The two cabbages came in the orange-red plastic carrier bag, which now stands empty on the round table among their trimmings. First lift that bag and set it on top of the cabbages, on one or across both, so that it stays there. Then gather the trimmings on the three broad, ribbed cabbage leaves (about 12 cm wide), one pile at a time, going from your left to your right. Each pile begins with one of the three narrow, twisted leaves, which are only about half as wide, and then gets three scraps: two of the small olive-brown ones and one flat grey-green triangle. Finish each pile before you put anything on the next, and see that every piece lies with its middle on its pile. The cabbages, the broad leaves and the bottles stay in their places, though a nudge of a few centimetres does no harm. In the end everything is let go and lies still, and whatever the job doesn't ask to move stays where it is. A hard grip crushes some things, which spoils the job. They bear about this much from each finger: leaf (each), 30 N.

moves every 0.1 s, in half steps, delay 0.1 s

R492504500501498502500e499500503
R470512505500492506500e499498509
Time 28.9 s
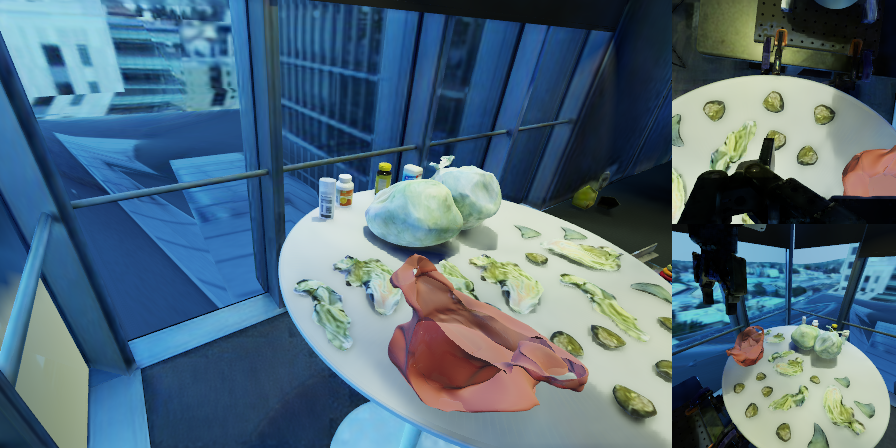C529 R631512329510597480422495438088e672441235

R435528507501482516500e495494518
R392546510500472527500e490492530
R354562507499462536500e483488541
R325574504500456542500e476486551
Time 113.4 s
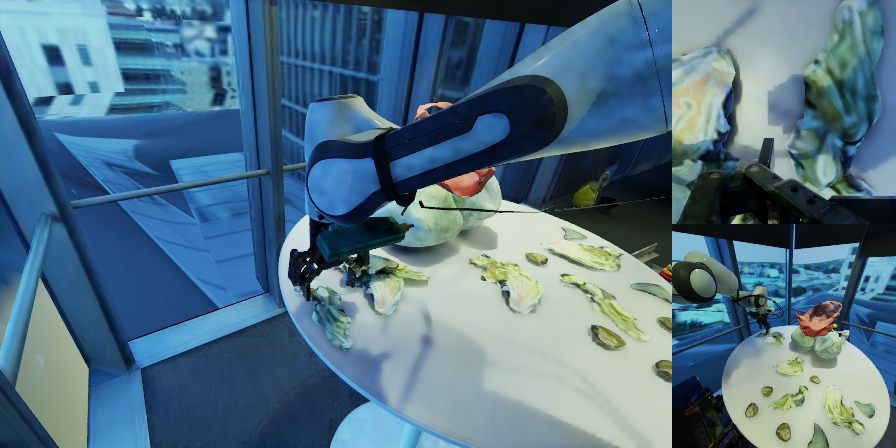C529 R502605367501600499411501454088e592501299

R491518499501486502500
R490518501501488502500
R492514500501490502500
R492510500501492502500
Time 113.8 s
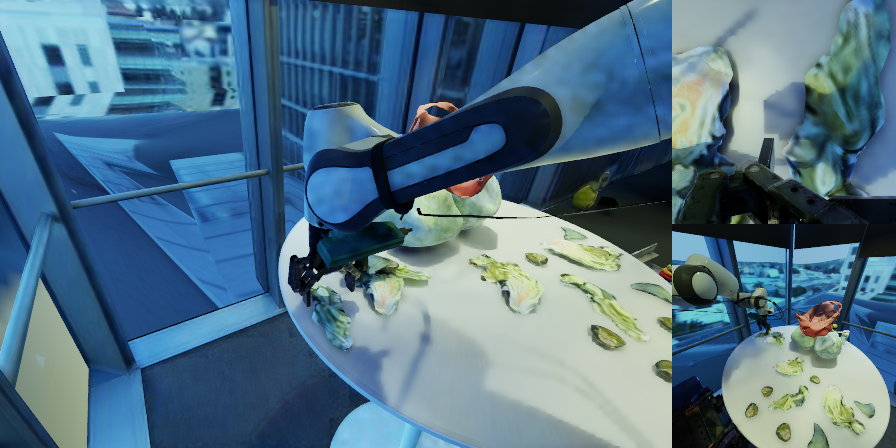C529 R501607367502600499413501451088e592503299

R492504500501492502500
R492502500501492502500
R494500500501492502500
R494500500501492502500
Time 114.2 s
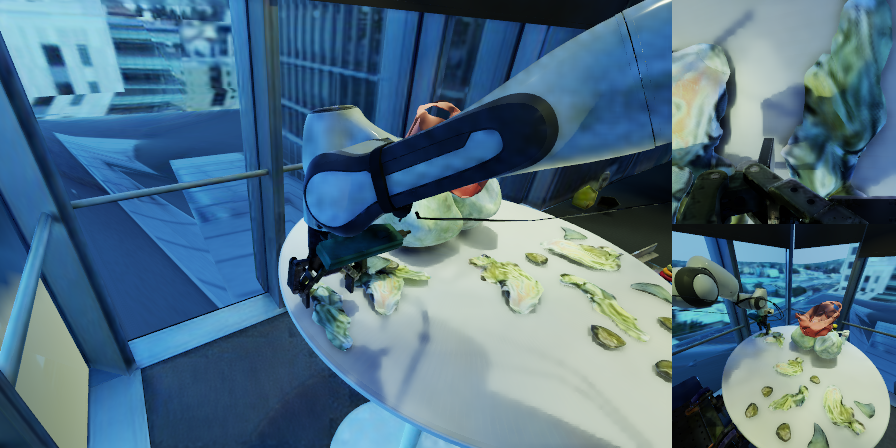C529 R501608367501600499413501451088e592504300

R496500499501494502500
hold
hold
hold
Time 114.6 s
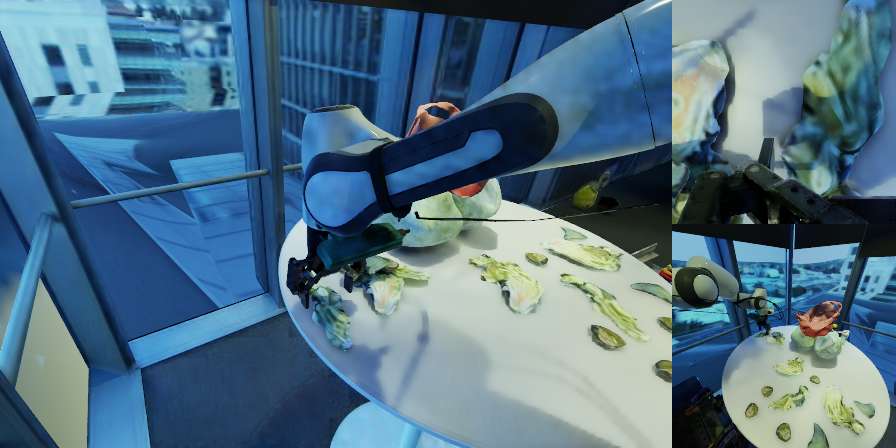C529 R500608366501600499414501449088e592504299

hold
R497510505
R495518506
R495520506
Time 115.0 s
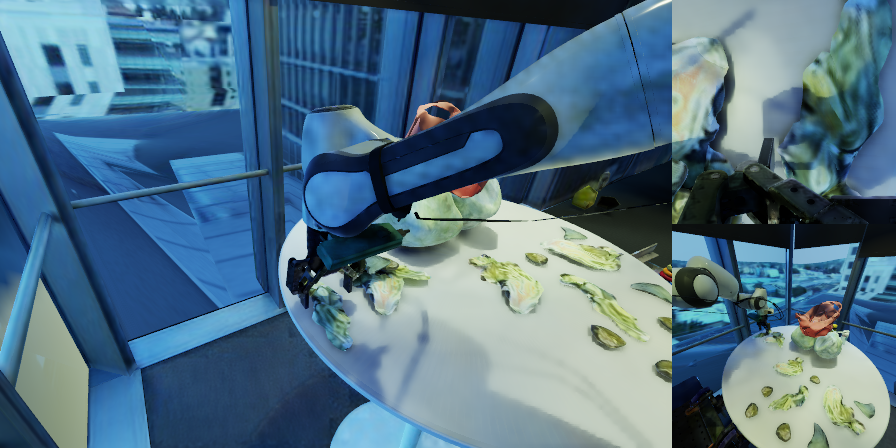C529 R500608367501600500414501448088e592505300

R495520506
R495520506
R497520505
R497514505
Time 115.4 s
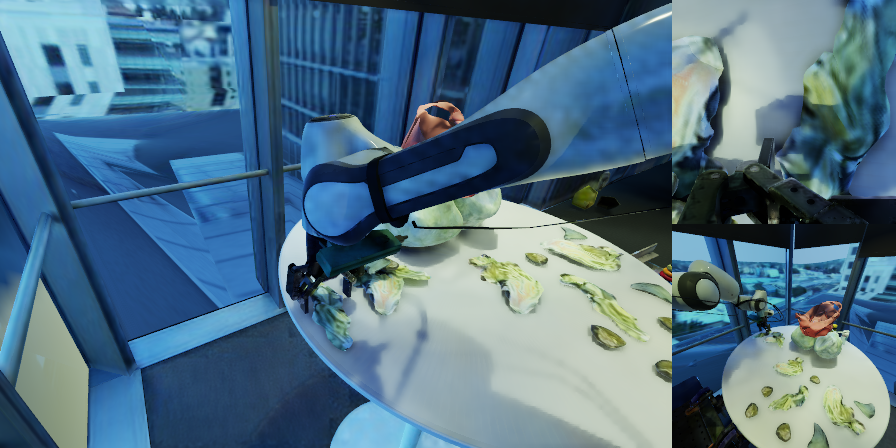C529 R500611367501600500414501448088e592507300

R497512505
R497512505
R497508505
R497504505
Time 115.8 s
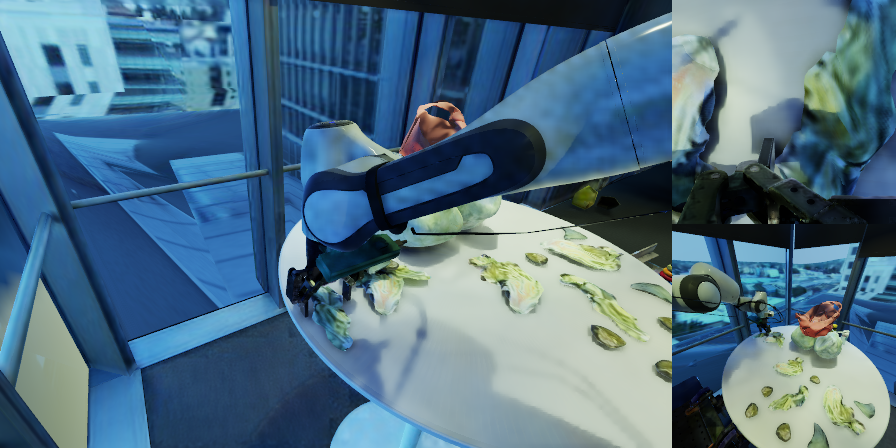C529 R500613367501600500415501448088e591508300

R497502505
R497500505
R499500504
hold
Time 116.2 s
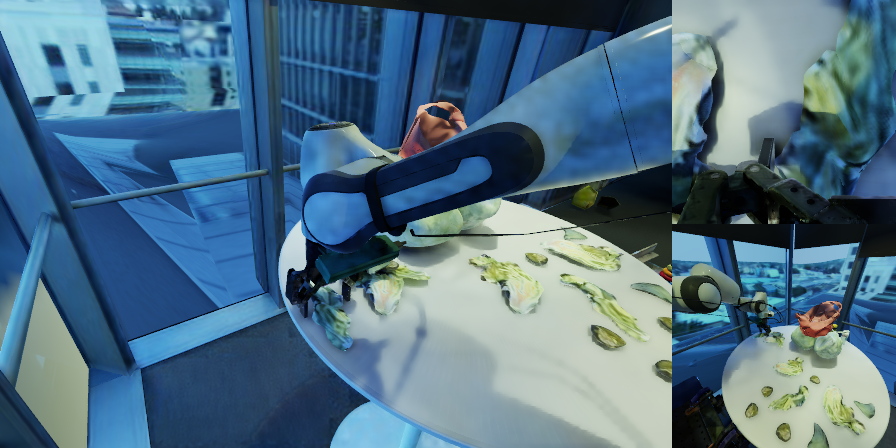C529 R500613367501600500415501448088e591509300

hold
hold
hold
hold
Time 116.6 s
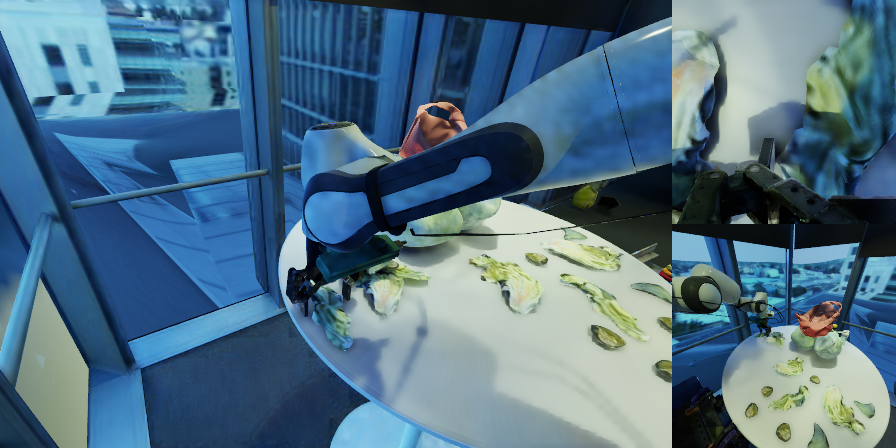C529 R500613367500600500414500448088e591509300

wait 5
R500500500500500500492
R500498500500500500492
R501498497500500500494
R505502494
R505502494
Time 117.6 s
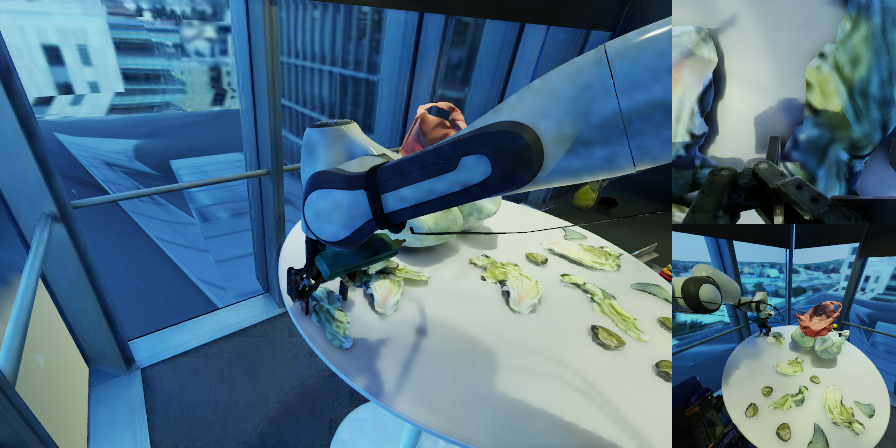C529 R499613368500600500414500448080e592509300

R505502494
R505490494
R505480494
R509452495
R515424495
R545396497
R580380494
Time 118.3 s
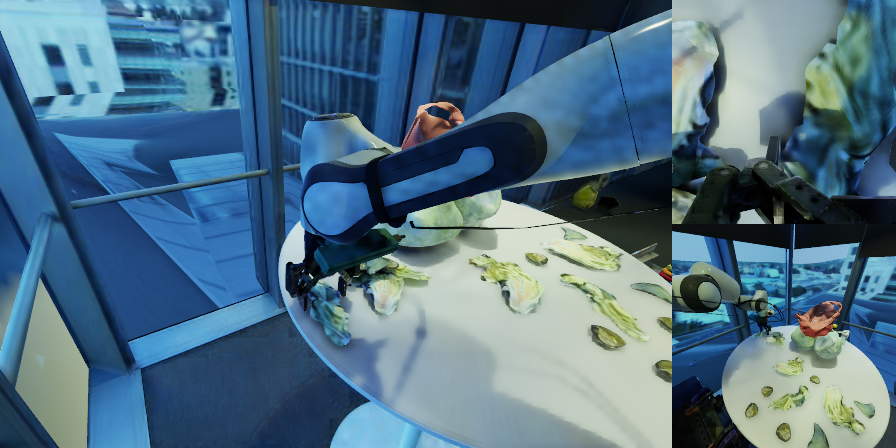C529 R498607369499600501414499449080e593504300

R611400493
R629426492496496495500
R638454487498496494500
R641474484
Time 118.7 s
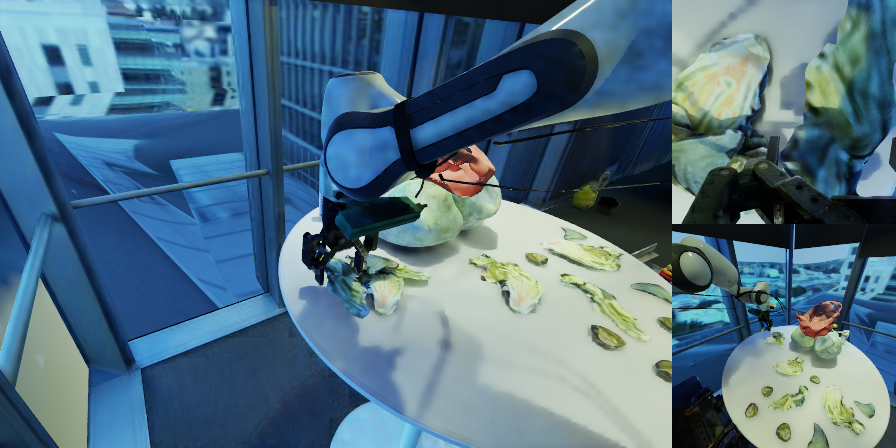C529 R509596371499600500414499448080e597489299

R639484482
R639486482
R637484483
R638480485
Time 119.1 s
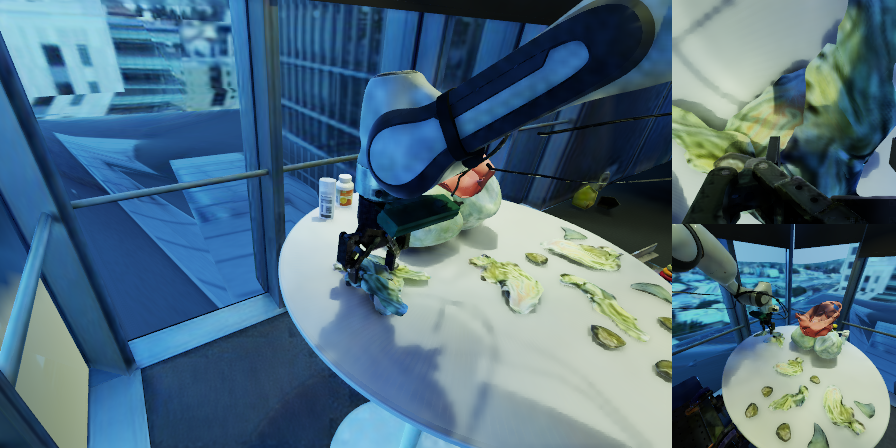C529 R525596372500600500415500448080e603478299

R636478485
R634478486
R633478484
R631478485
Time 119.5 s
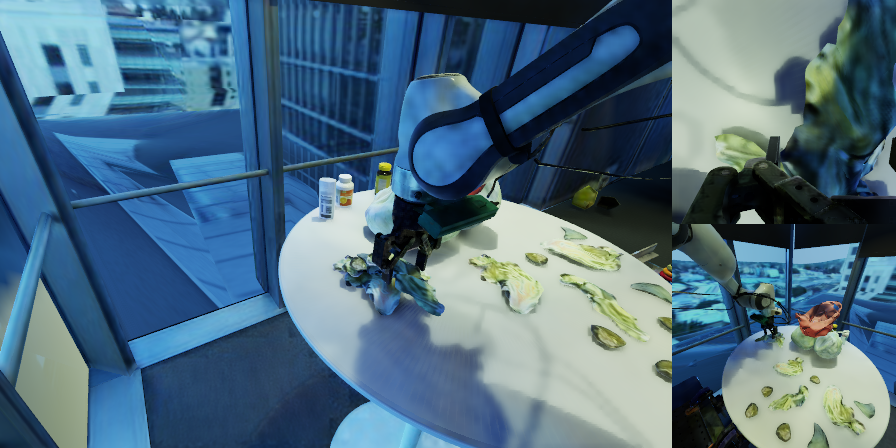C529 R540596373501600500415501448080e609470298

R631480485
R629480485499498503500
R629480485
R628480488
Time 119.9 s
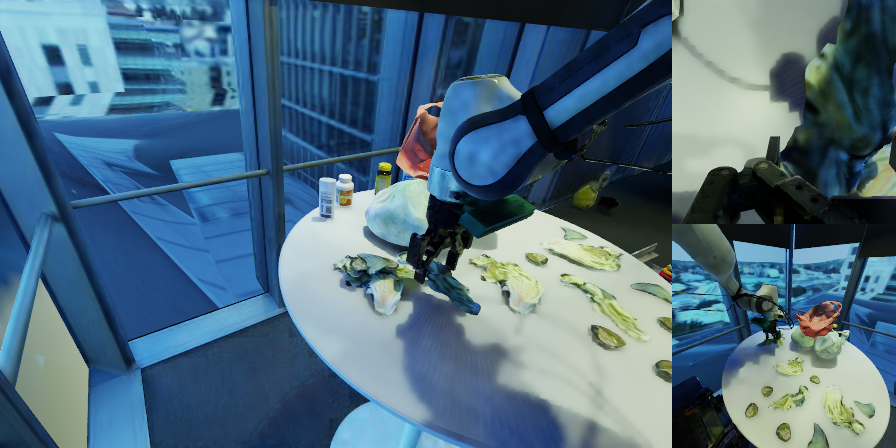C529 R556596373501600500415501447080e616464297

R626480488
R622480489
R618480497
R615480506
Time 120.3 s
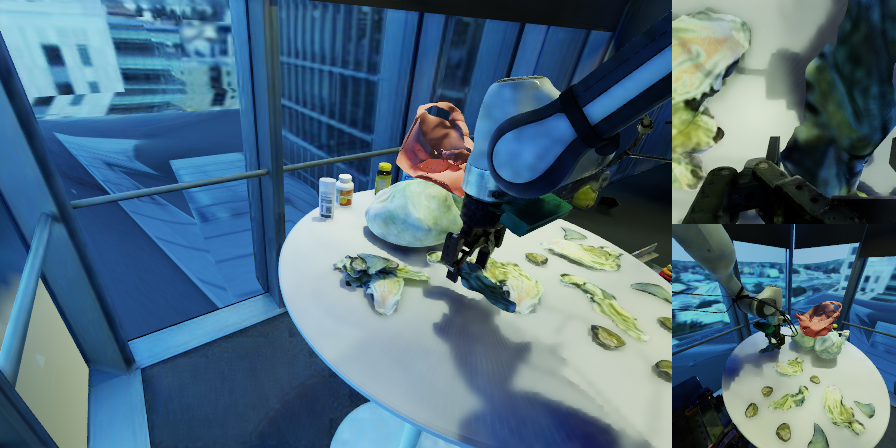C529 R571596375502600500416501446080e622459297

R612480511
R606482524
R600484532
R595484536
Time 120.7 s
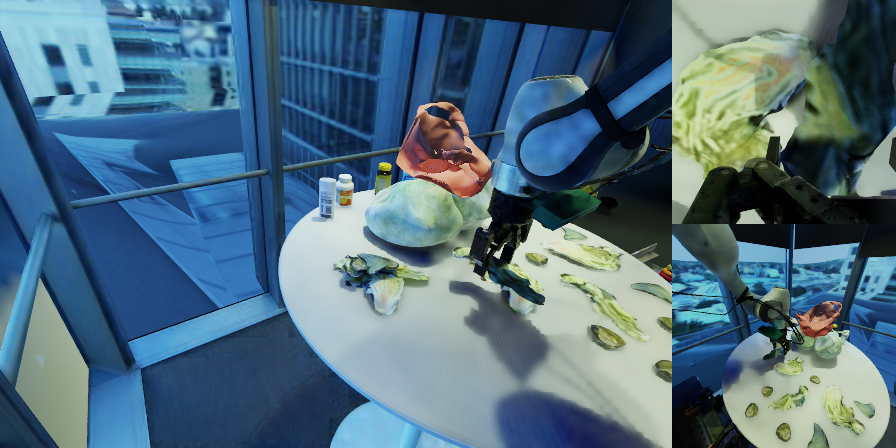C529 R585595381502600500416502446080e627457298

R588492542499500504500
R581498546
R568502544
R553516542
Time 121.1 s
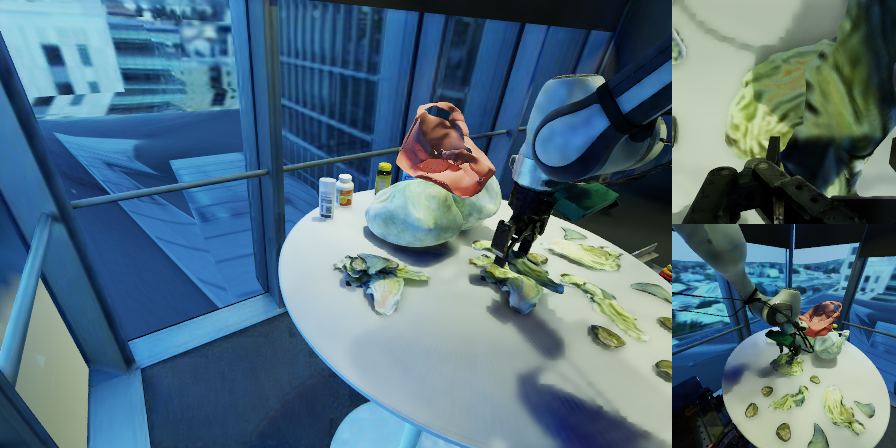C529 R597595388501600500416501445080e630458301

R540526536
R530532529
R524528522
R517526516
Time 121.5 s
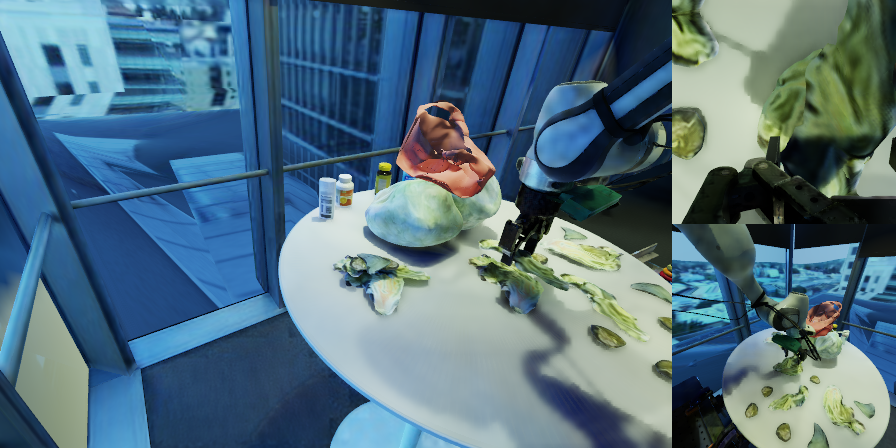C529 R602599393501600499416501445080e631460305

R512522513
R509518510
R509516508
R510514505
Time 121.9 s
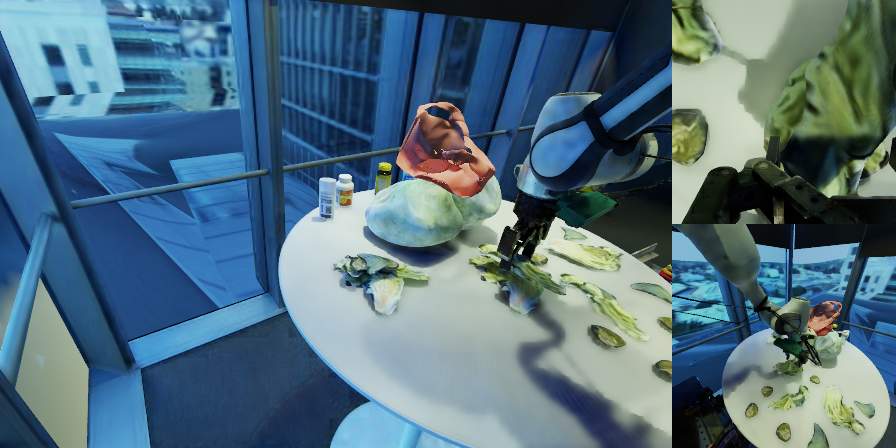C529 R603603394502600499416501445080e630463307

R510514505
R509514503
R508508504
R508504504
